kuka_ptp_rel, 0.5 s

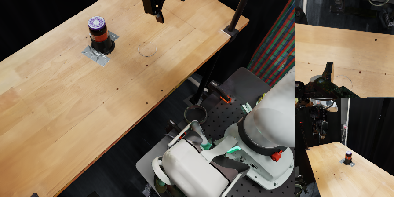R joints 1 -23 6 -135 -4 101 -2, 370 21 339, -22 -15 -96, -18 98 -11, 88. Camera 44 380 770, 35 -29 -89, -65 -76 0

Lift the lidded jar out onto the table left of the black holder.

PTP_REL {A1 -0.13, A2 8.40, A3 0.26, A4 4.95, A5 1.36, A6 7.05, A7 2.79}
